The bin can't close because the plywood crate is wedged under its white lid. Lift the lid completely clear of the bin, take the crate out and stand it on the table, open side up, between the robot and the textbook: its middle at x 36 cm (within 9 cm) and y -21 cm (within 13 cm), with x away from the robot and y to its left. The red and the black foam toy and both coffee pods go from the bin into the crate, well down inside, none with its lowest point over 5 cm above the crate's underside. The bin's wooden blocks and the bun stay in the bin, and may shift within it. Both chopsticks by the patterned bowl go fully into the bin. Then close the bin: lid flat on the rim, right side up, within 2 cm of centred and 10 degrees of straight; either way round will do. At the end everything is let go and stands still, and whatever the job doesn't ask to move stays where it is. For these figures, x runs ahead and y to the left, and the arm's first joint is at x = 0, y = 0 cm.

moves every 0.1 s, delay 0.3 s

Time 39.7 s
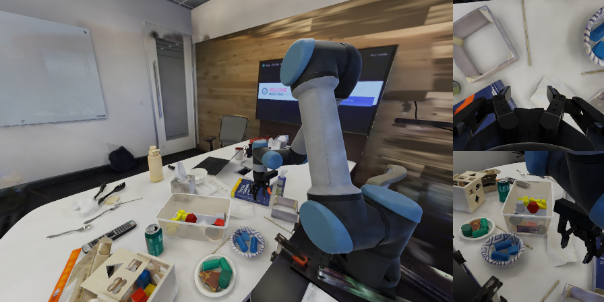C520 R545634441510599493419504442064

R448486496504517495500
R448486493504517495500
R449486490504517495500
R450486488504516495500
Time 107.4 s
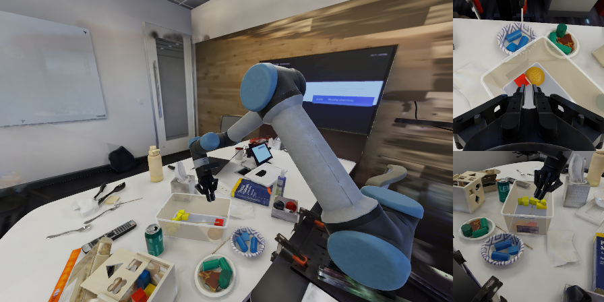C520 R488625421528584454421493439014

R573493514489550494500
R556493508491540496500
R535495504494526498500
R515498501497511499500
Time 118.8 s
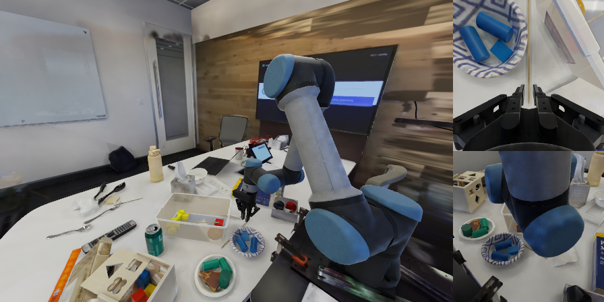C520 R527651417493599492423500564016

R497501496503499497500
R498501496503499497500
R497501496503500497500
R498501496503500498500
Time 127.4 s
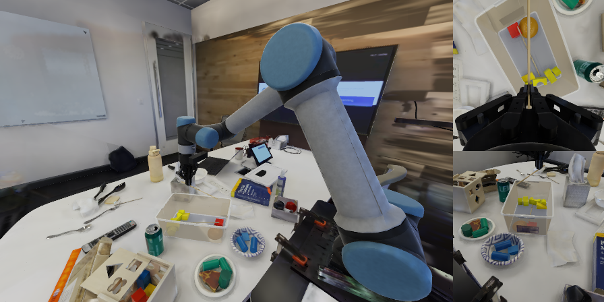C520 R457608422498600504445502416003

R508572492503498504496
R509557492502498503496
R508537494501498502496
R506519496
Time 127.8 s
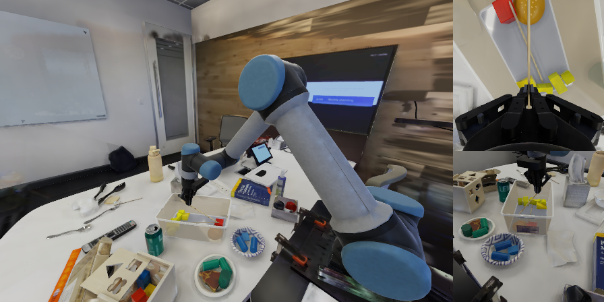C520 R457639421490599509448503415003

R504508499
R503505500
R503505500
R503504500
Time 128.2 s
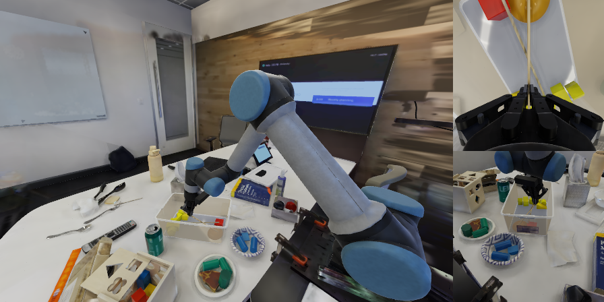C520 R458648420487599511450503414003

R503504500
R502503500
R502502500
hold
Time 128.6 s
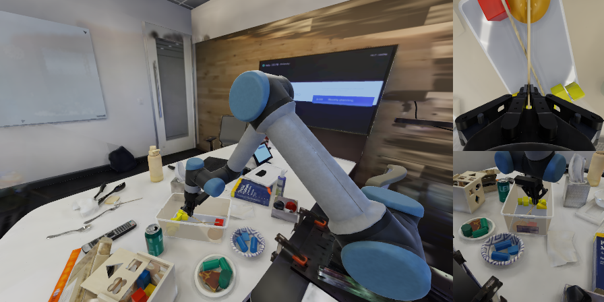C520 R458648420487599510450503414003

hold
hold
hold
R500499500500500500540
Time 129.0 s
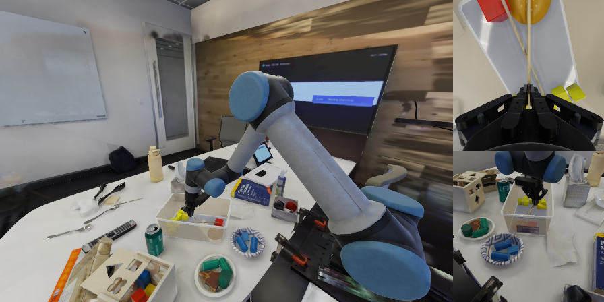C520 R459649420488599510449502414003

R500499500500500500540
R500497500500500500540
R500494500500500500529
R500491500500500500518
R500488500500500500506
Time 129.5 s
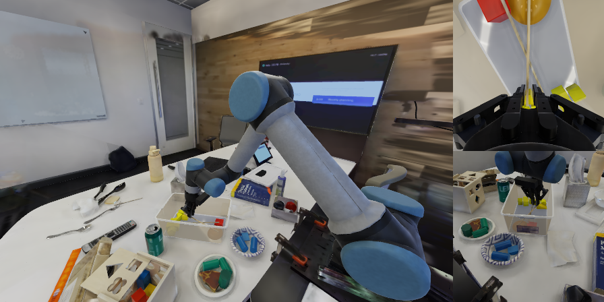C520 R459649420488599510449502414020

R500490500
R499493500
R499496501
R499496501
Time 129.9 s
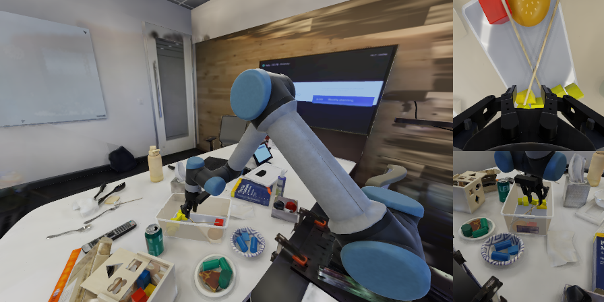C520 R459647420488599510449502414044

R499496501
R498496501
R499497500
R499498500
hold
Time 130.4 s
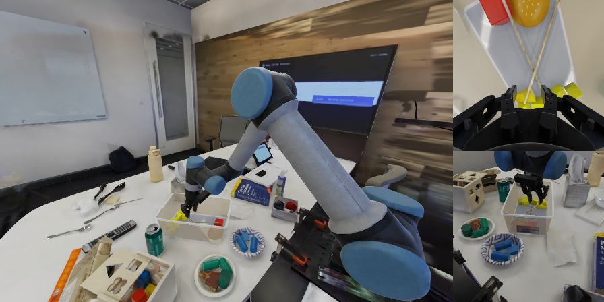C520 R459646420488599510449502414044

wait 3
R499505499499505500500
R499517497496516498500
R500529494494526496500
R501528493494525495500
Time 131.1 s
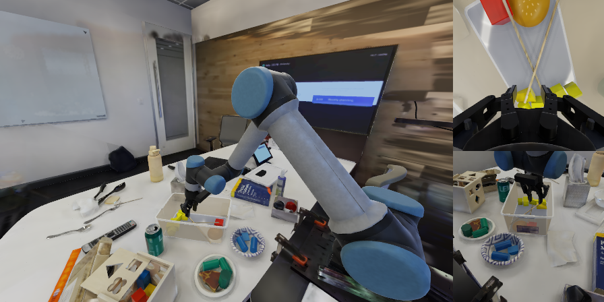C520 R459646420488599510449502414044

R501517495497513497500
R501507498499503499500
R501504499
R502505498
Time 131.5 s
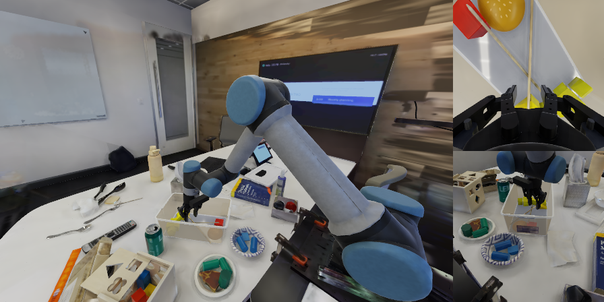C520 R459653418494600506428500431044

R502505498
R502505498
R501503499
R501502499
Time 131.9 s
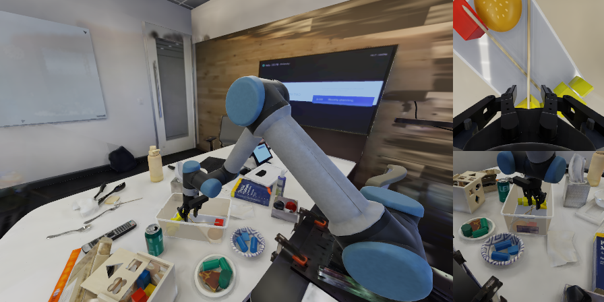C520 R459653418494600506427500431044

hold
hold
hold
hold
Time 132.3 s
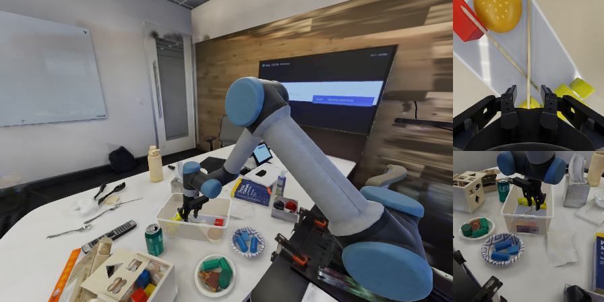C520 R459654418494600506427500431044

R500500500500500499460
R500500500500500500460
R500500500500500500460
R500500500500500500470
R500500501500500500485
hold
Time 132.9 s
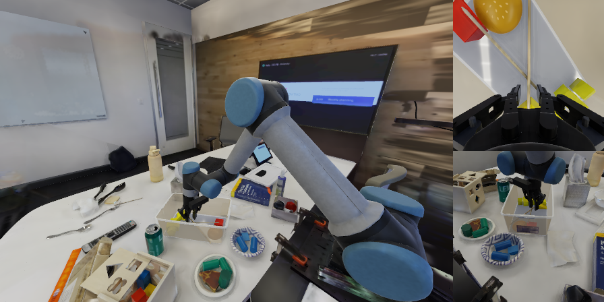C520 R459654418495600506427500431022

R500500500500500500495
R500500500500501500495
hold
hold
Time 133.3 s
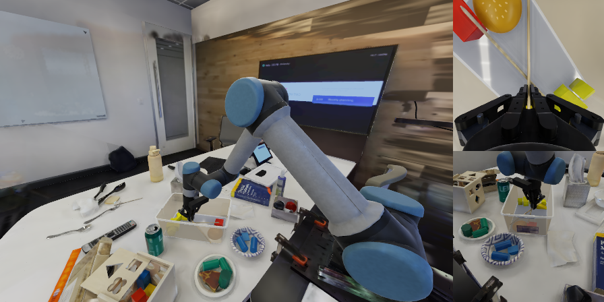C520 R459654418494600506428500431005

hold
hold
hold
hold
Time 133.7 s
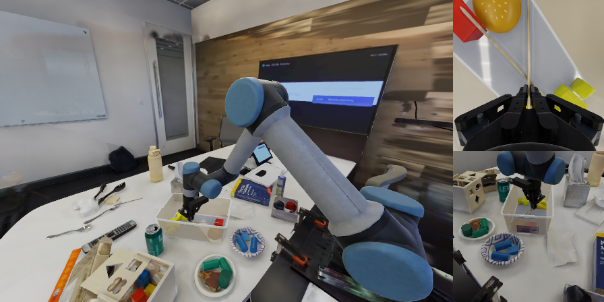C520 R459654418494600506427500432005

hold
hold
R498499503500499500495
R495497508500497500495
R493496510501496501495
R496497507
R499499503
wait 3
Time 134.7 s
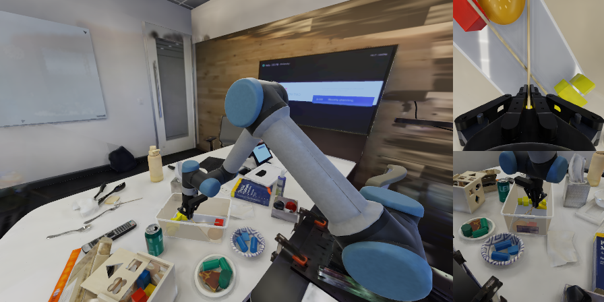C520 R457653420493600507430500429005

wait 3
R500499500500500500539
R500498500500500500539
R500496500500500500539
R499494500500500500529
R499490500500500500517
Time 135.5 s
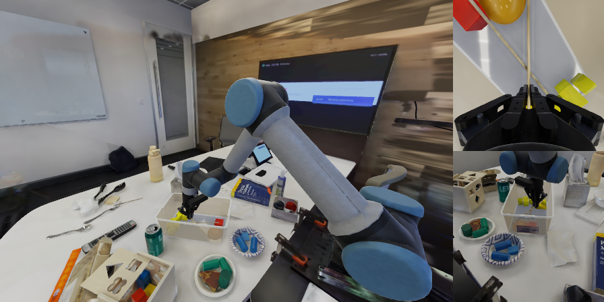C520 R457653420493600507430500429015

R499488500500500500505
R499489501
R499493500
R500496500
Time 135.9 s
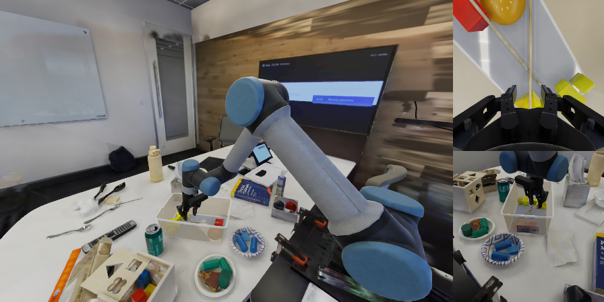C520 R457652420494600506430500429044

R499496500
R499497500
R499498500
hold
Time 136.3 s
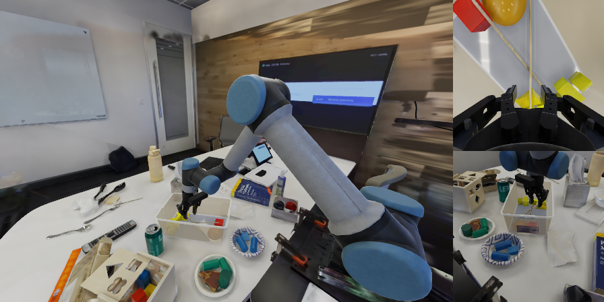C520 R457650421494600506430500429044

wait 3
R499483505
R499445516
R502411525
R504416523
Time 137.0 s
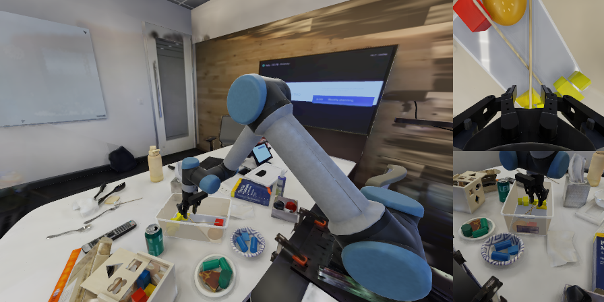C520 R457649421494600506430500429044

R503454512
R501488504
hold
hold
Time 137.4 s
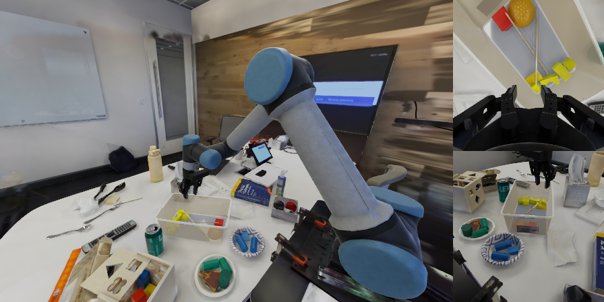C520 R458624427494600506430500429044

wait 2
R502501503
R508503506497499499500
R517506510493499498500
R527508515489498498500
R535510519485499498500
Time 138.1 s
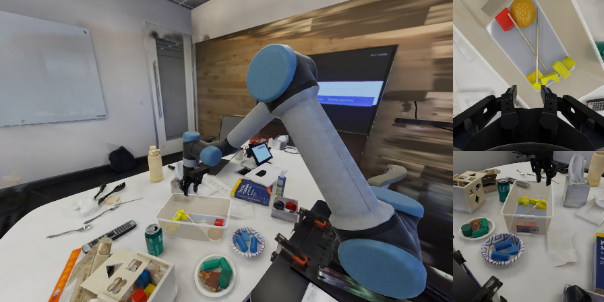C520 R459622428494600506430500429044

R543510521482498499500
R549508522479499501500
R554505522477499503500
R557501522475501506500
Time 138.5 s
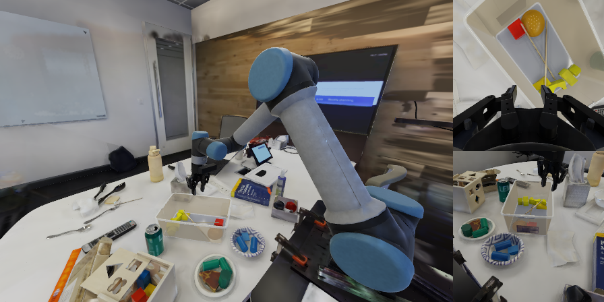C520 R469624433495600491431491428044

R560496522474503510500
R561490522474505514500
R561483523475508518500
R560477524476511521500
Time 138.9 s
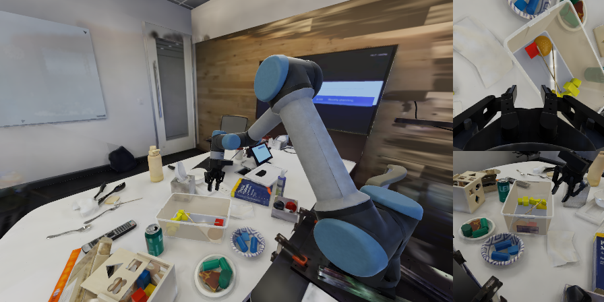C520 R488624441490592463433466434044

R560471527478514524500
R560466531481517526500
R560462535485520527500
R561460538488523527500
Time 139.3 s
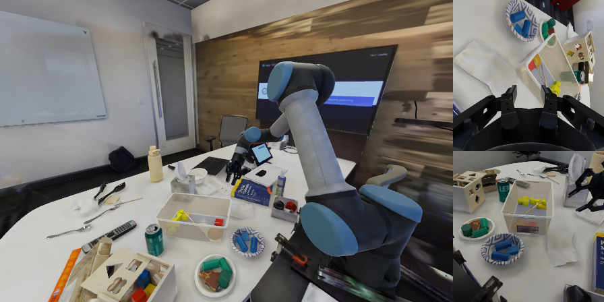C520 R513615451460567438441429461044

R563460541491525526500
R565461543494527524500
R567463544496528522500
R568466543498528520500
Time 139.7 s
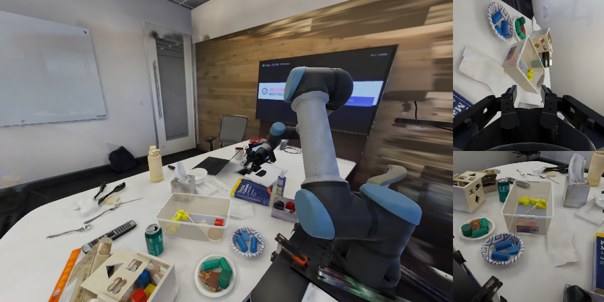C520 R533602462429541443460410485044

R569470540500528517500
R567474536501526514500
R562478531501524511500
R555483525500520508500
